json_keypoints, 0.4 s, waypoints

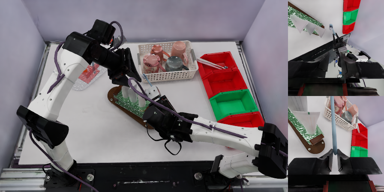R 242 -94 166, 88 2 -48, 28 -83 48, 12. L 273 33 314, 12 -65 -75, 3 -75 66, 42. Camera -173 2 946, 52 -1 -86, -1 -100 0
{"right": {"points": [136.8, -95.7, 224.0, 237.4, -80.3, 158.4, 246.4, -107.2, 173.8]}, "left": {"points": [257.7, 111.2, 403.7, 273.5, 10.1, 333.9, 271.5, 56.6, 293.4]}}

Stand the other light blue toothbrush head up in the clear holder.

{"right": {"points": [117.3, -95.7, 219.6, 225.5, -85.7, 167.8, 230.2, -102.1, 178.2]}, "left": {"points": [257.6, 111.1, 403.8, 273.6, 9.8, 334.1, 271.6, 56.9, 293.1]}}
